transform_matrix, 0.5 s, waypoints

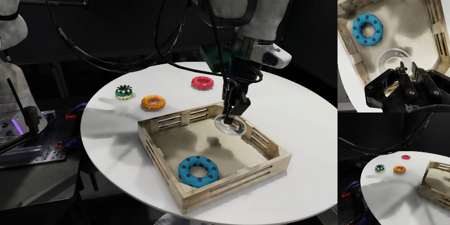R 637 -291 91, -14 0 -99, 14 99 -2, 23. Camera 376 -760 434, 18 82 -54, 98 -20 1
matrix: -0.980 0.138 -0.142 0.637 0.139 0.990 0.002 -0.291 0.141 -0.018 -0.990 0.091; gripper: 0.023

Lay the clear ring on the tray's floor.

matrix: -0.983 0.158 -0.097 0.663 0.157 0.987 0.016 -0.332 0.098 0.000 -0.995 0.043; gripper: 0.000
